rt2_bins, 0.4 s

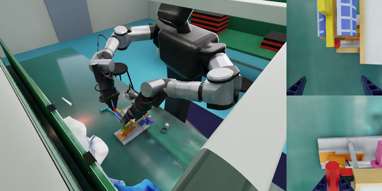R 459 -49 184, 0 14 -99, -98 -17 -2, 15. L 426 115 210, 36 -31 -88, -93 -17 -32, 76. Camera 644 618 871, -39 -65 -65, -86 51 0

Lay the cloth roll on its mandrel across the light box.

0 127 130 121 128 129 128 255 128 127 129 128 128 127 66
